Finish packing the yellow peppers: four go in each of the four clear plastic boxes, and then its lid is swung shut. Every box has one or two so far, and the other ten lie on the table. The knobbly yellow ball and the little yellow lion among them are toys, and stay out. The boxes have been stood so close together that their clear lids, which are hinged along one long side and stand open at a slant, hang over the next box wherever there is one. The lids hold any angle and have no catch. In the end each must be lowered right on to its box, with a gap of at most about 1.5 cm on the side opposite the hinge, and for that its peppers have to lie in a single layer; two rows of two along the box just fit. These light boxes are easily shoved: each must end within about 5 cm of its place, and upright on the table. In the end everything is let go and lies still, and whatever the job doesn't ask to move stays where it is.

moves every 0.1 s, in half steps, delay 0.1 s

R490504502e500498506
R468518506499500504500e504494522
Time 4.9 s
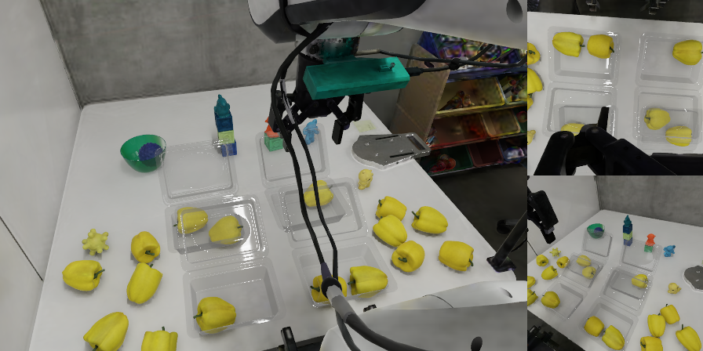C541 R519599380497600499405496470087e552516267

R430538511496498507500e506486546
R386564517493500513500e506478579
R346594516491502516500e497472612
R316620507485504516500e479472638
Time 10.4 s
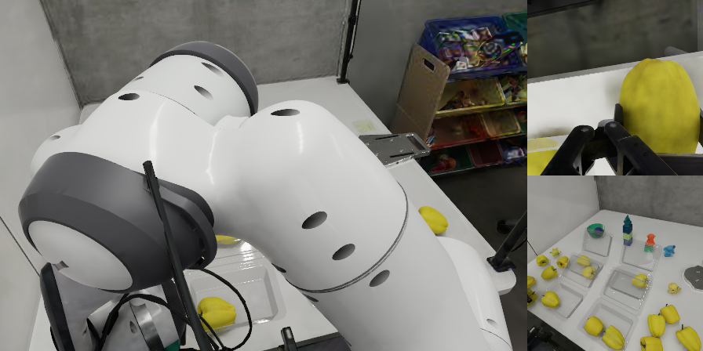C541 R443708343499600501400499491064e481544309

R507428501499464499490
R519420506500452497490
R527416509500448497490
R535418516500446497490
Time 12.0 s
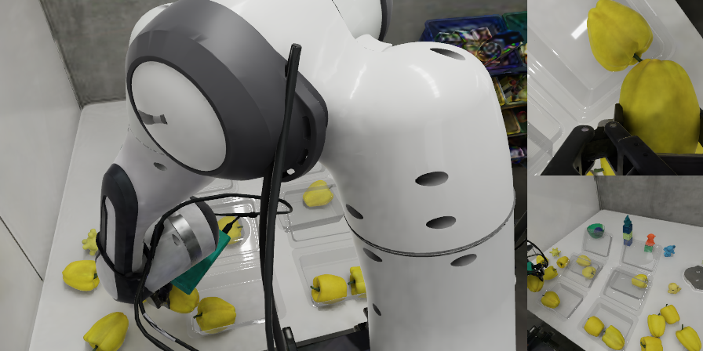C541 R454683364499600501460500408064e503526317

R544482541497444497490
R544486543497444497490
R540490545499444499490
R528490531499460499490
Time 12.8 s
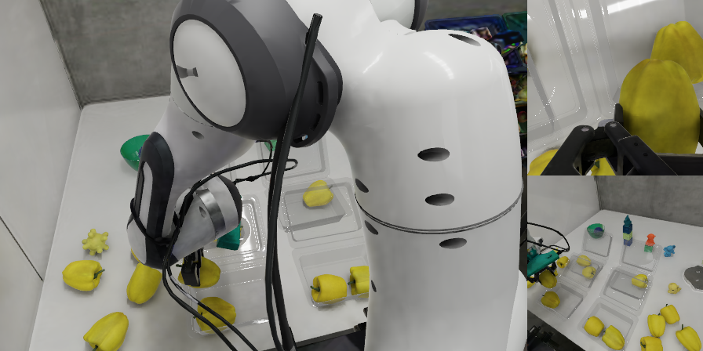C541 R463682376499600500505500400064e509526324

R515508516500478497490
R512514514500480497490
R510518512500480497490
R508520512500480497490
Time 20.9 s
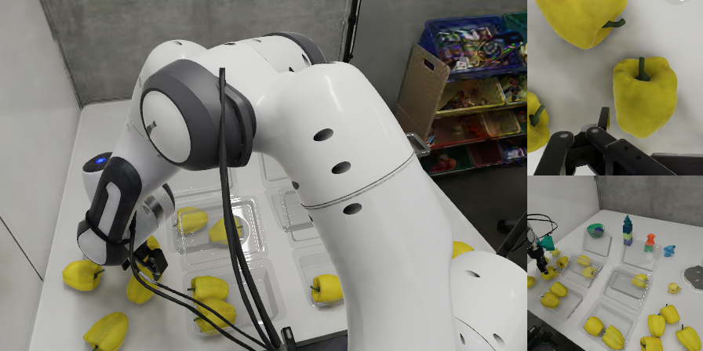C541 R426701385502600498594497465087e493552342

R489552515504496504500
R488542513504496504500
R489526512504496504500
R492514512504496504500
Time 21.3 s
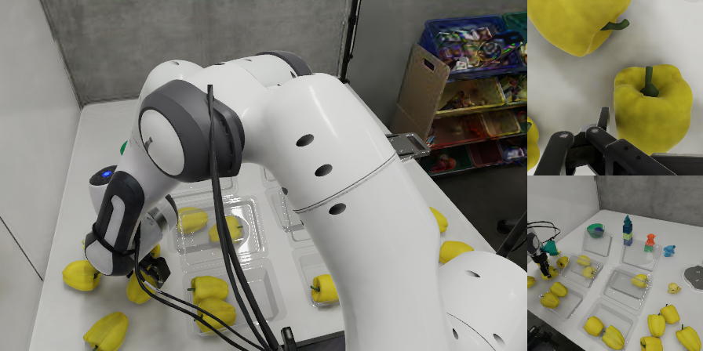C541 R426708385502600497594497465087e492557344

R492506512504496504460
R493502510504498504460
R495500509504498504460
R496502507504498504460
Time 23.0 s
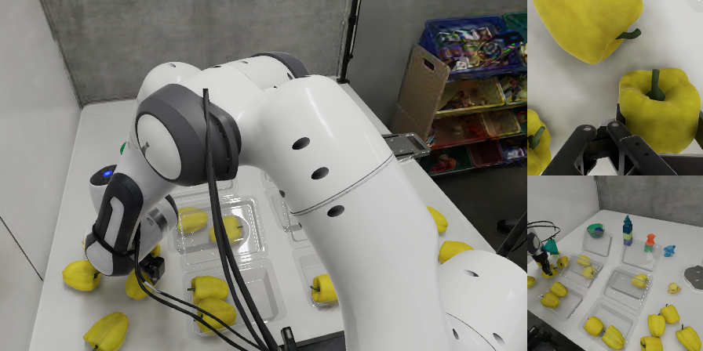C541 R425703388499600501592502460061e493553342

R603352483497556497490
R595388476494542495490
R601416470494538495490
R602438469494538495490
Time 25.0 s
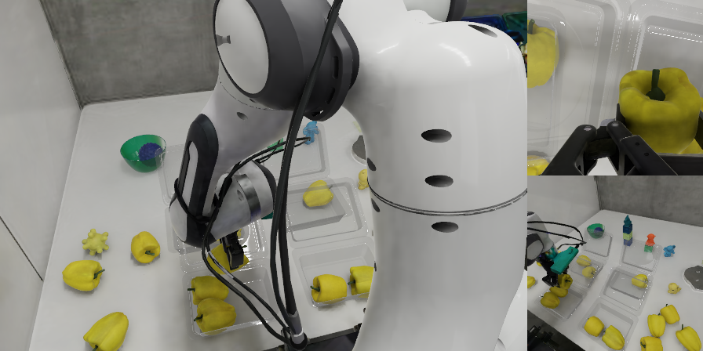C541 R482683386501600500538500407061e516526330

R533498487499522501490
R528498488499518501490
R524498489499516501490
R519498491499514501490
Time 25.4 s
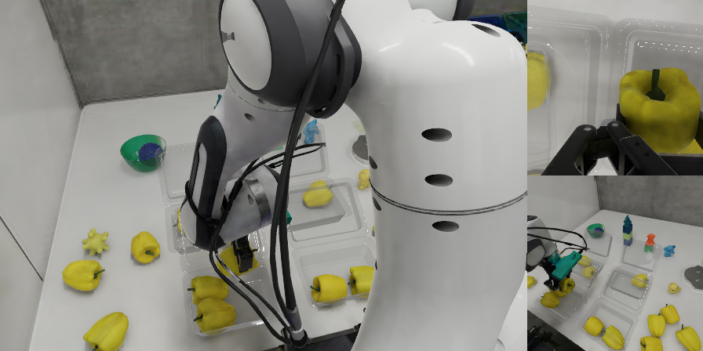C541 R487685386501600501531501405061e517525331

R518500492499514501490
R518502492499514501490
R515502492499514501490
R512500492497512500490
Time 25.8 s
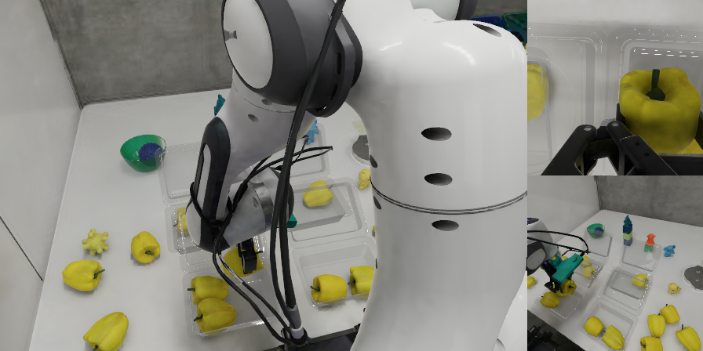C541 R489685385500600501528501404061e518525331

R507500493497510500490
R503498494497508500490
R501498493497506500490
R501498493497506500490
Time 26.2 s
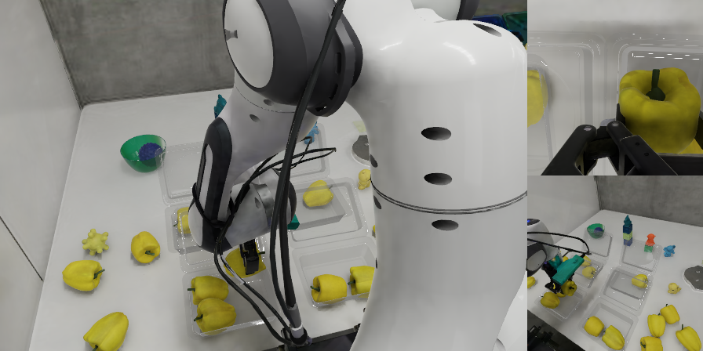C541 R489686385500600501526501404061e518525331

R501498493497506500490
R500498494497506500490
R500498494
R500498494
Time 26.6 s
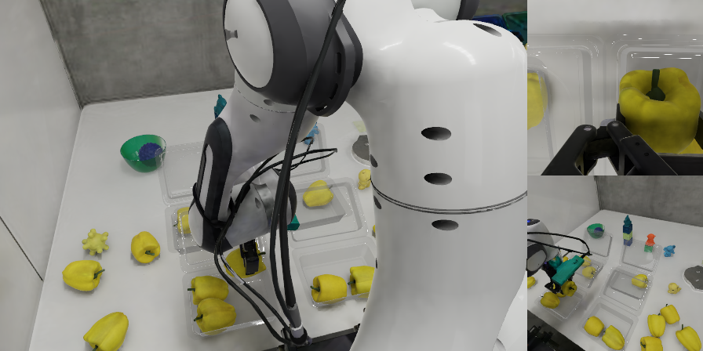C541 R490686385500600501524501403061e518525331

R498498496
R498496496
R498496496
R499496499
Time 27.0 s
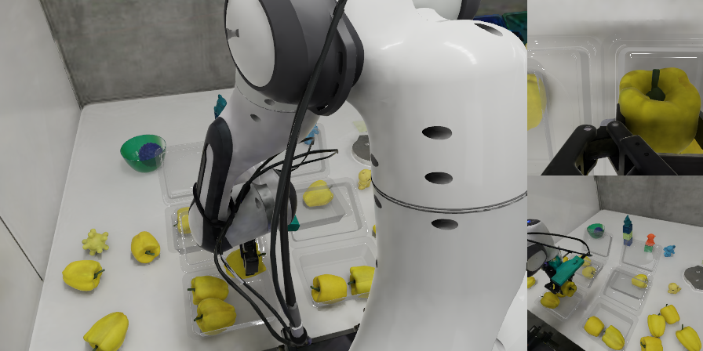C541 R490686385500600500523500403061e518525331

R500496500
R499496501
R499496501
R497516503501502501490
R497536503501506501490
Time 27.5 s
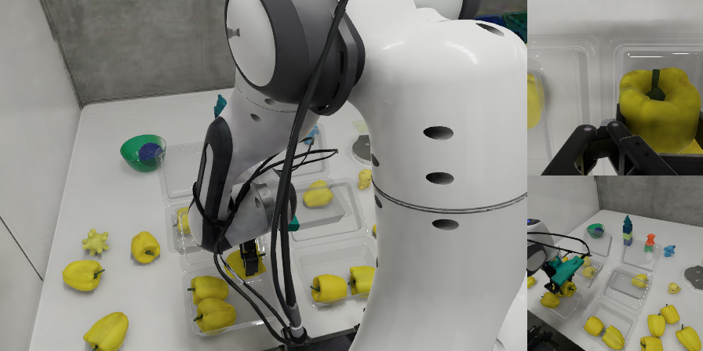C541 R490686384500600500523499403061e518526332

R497564503501508501490
R497590506501508501490
R496594510
R496590513
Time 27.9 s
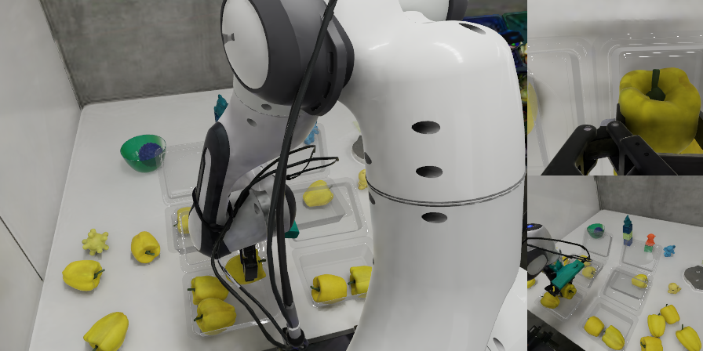C541 R490692383500600498520498402061e516529336

R495578514
R494564516
R492546514
R493532513
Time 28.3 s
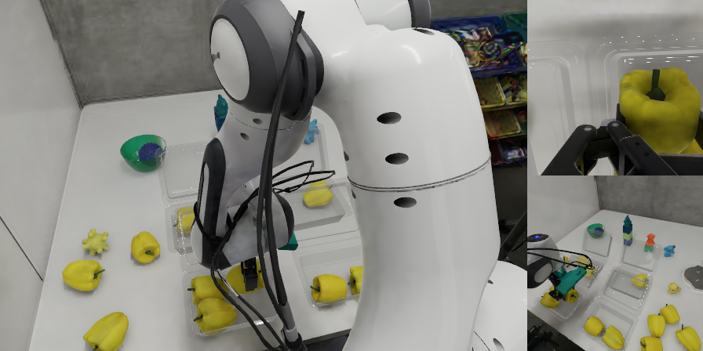C541 R490700383500600498519498402061e513535341

R495522512504500501514
R496518510504500501512
R496516510504500501512
R499516507504500501506
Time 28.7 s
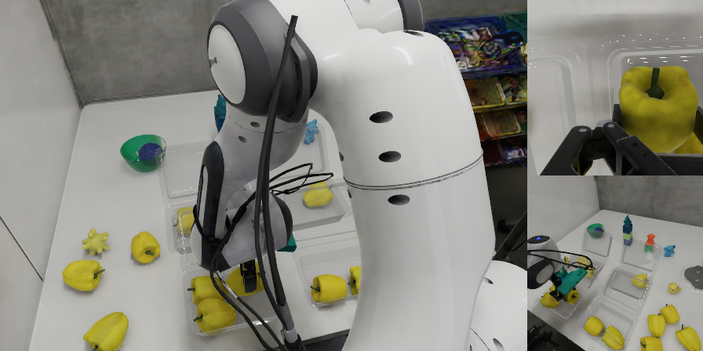C541 R489701384500600499519499402073e512537343

R499514504
R501508501
hold
hold
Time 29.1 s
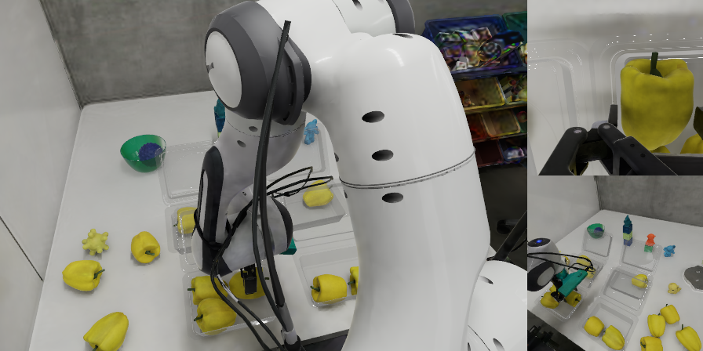C541 R489704385500600500519500402073e512538344

R499496501
hold
hold
R501474499
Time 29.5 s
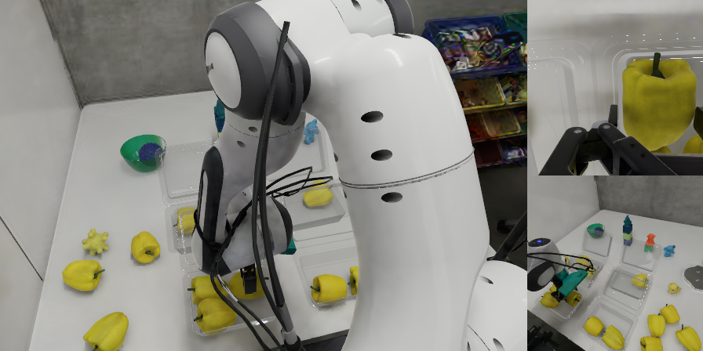C541 R489703385499600500519500402073e512538344

R501452499
R477438487499488499500
R456430471499478499500
R447434460497472497500
R438446449498466496508
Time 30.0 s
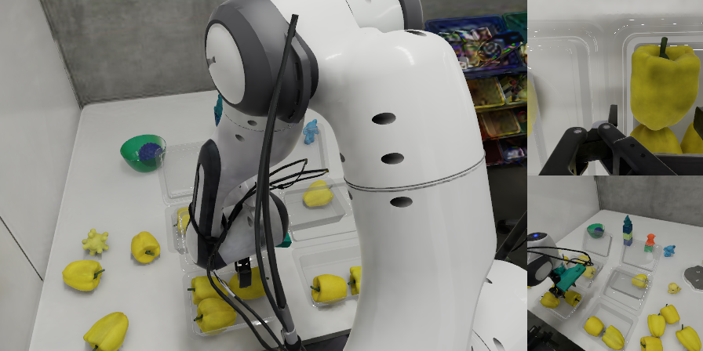C541 R483697385498600501525502403073e512534340

R434458445497464494508
R433466446497464494506
R431472448497464494506
R427474452497464494506
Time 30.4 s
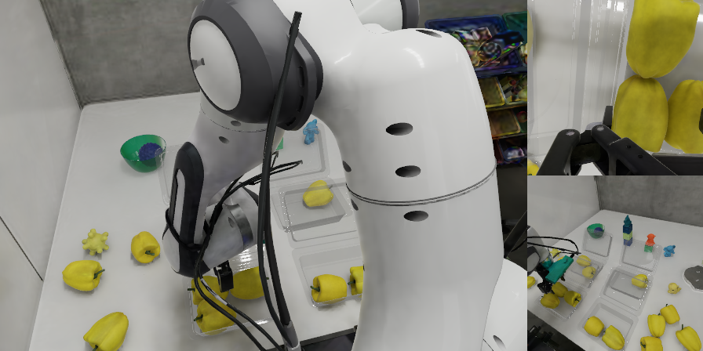C541 R471692378498600501541502409082e509531333

R426476456497464494505
R423478459498462496500
R422480461498462496500
R425482461500460494500
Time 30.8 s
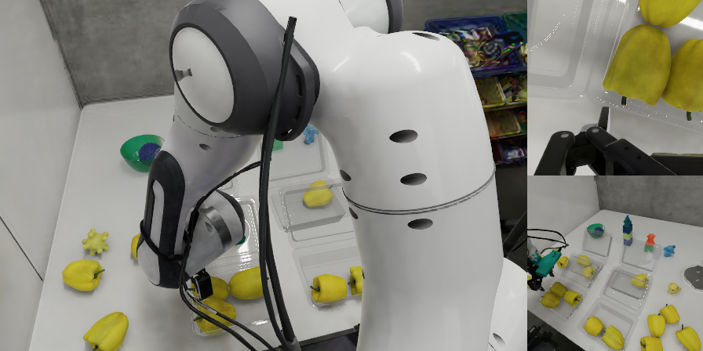C541 R457690372497600501555502416087e506531330

R425486461498460493500
R423488462498460493500
R422492464498460493500
R421496465500458494500
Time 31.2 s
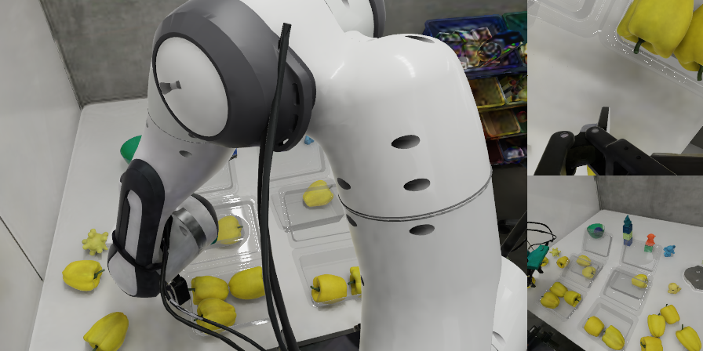C541 R444687365497600500568502427087e502531327

R419500466500458494500
R422504466500460494500
R419506466500460494500
R422506469501460493500
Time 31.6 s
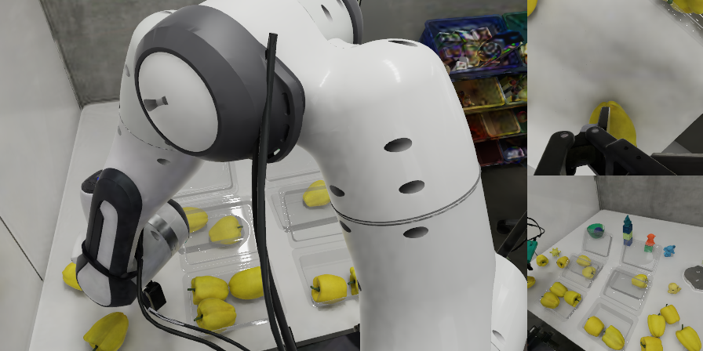C541 R431686359497600500580503440087e499533325

R432506473500464492500
R445506480500468492500
R456508486501472493500
R466510490501476493500
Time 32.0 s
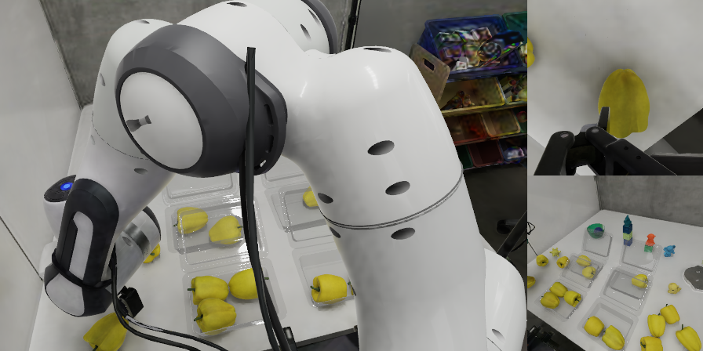C541 R421686355497600499588502452087e495536324

R473510491501480493500
R478510491501482493500
R483508492501482493500
R486508495501484493500
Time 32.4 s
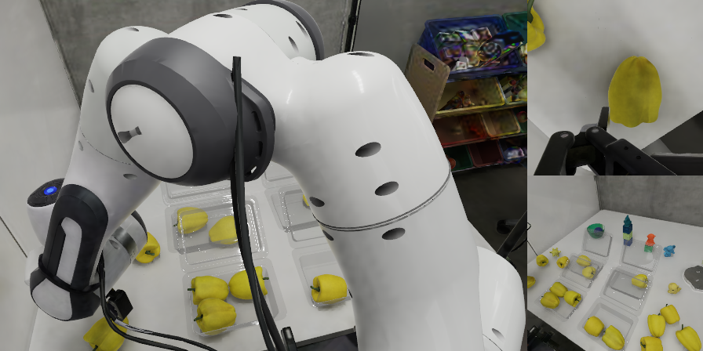C541 R416686353497600499590502457087e493538324

R486508495501484493500
R488506495501484493500
R490506496501486493500
R496506496501488493500
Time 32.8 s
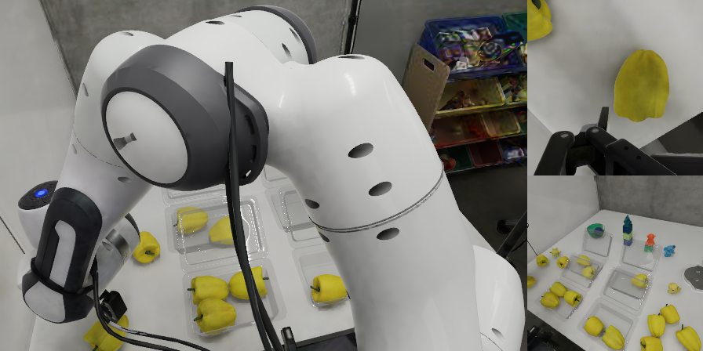C541 R413687352497600499592502461087e492539324

R501506499501490493500
R503504500501490493500
R506504500503492494500
R504502501501494496500
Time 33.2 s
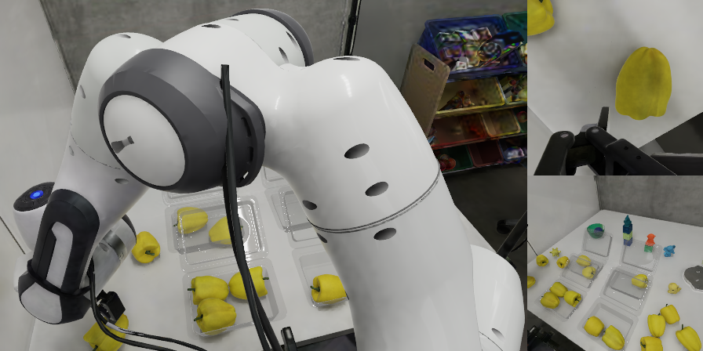C541 R413687352499600499593501463087e491540324

R504502501
R503502503
R502500504
R502500504
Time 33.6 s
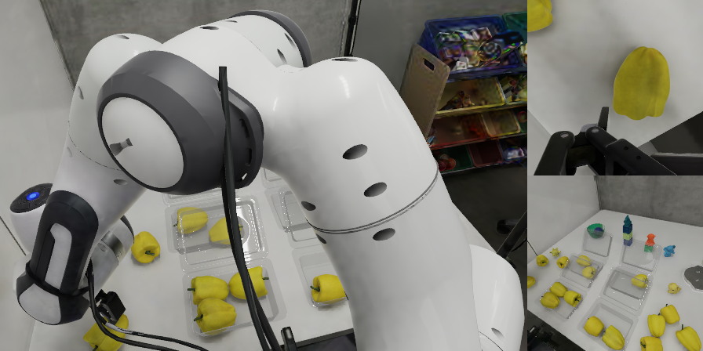C541 R413687352500600499594500465087e491540324

hold
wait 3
R499516499500508500500
R496532499500518500500
R493560499500526500500
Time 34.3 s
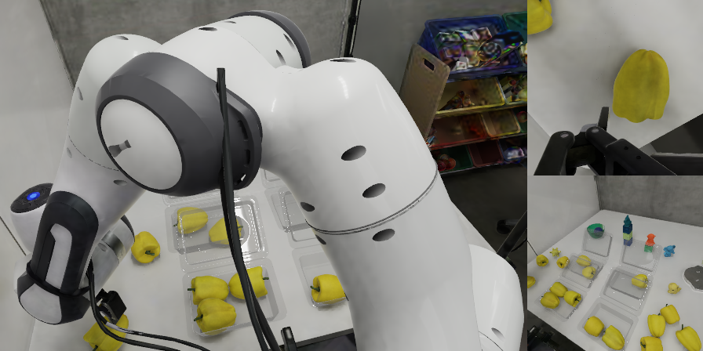C541 R414688352501600500593499463087e489541324

R487584496500530503500
R483580498500526503500
R483580498500520506500
R482576499500514506500
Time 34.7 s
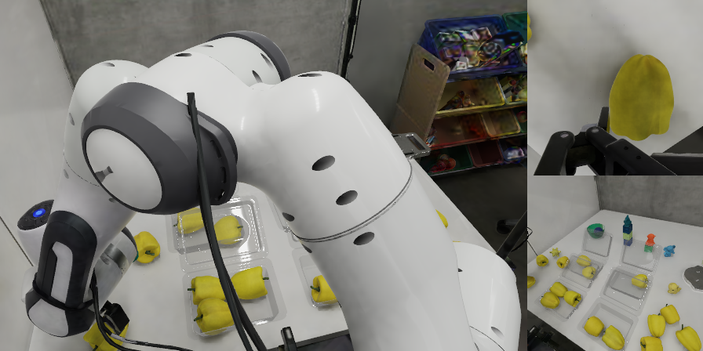C541 R414699352503600500589497455087e485547325

R483562501500512506500
R485552502500510506500
R485532502500508506500
R485516502500508506500
